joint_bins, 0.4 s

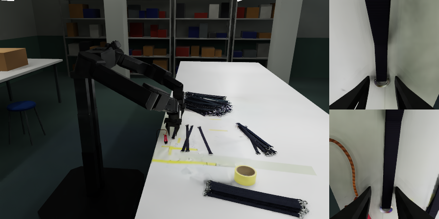R joints -69 19 104 -74 -63 26 62, 435 -63 12, -1 1 -100, 100 -3 -1, 38. L joints 59 -35 -80 70 45 -53 -61, 455 202 15, 1 -2 -100, -100 6 -1, 39. Camera 527 -1490 691, -9 93 -34, 100 10 0

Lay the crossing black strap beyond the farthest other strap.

128 128 128 127 128 128 128 103 128 128 128 128 128 129 128 103
